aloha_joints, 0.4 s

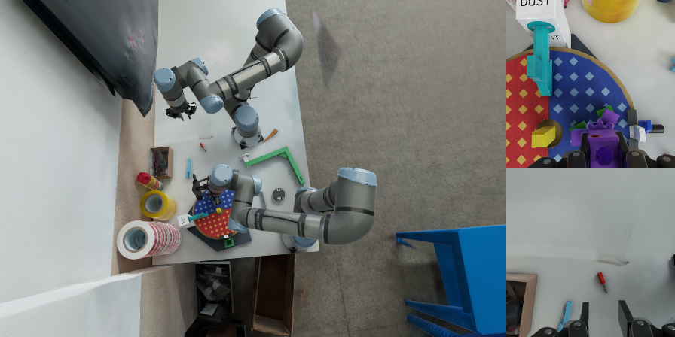R joints -82 -56 -121 -93 90 107, 269 -403 272, -1 1 -100, -98 17 1, 30. L joints -125 -80 -125 -51 96 -27, 300 -33 189, 25 -5 -97, -14 -99 1, 27. Camera 219 244 1429, -11 -24 -96, -91 42 0
[-2.186, -1.397, -2.186, -0.897, 1.676, -0.467, 0.31, -1.435, -0.978, -2.118, -1.623, 1.578, 1.876, 0.35]

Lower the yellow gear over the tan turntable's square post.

[-2.186, -1.397, -2.186, -0.897, 1.676, -0.468, 0.47, -1.436, -0.978, -2.118, -1.623, 1.578, 1.876, 0.35]
